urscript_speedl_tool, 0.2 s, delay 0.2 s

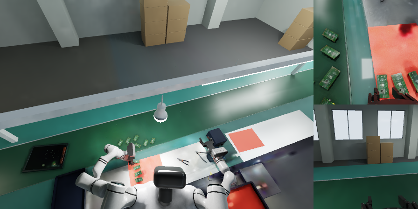R 411 1036 486, -22 28 93, 97 0 23, 64. L -151 1206 366, 37 93 7, 17 0 -98, 37. Camera 1262, 3 78 62, 100 -3 0

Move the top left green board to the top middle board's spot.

speedl(in_tool([0.000, 0.000, 0.000, 0.00, 0.00, 0.00]), a=5) # right
rq_move(0) # right
speedl(in_tool([0.014, 0.003, 0.066, 0.02, 0.00, -0.03]), a=5) # left
rq_move(110) # left
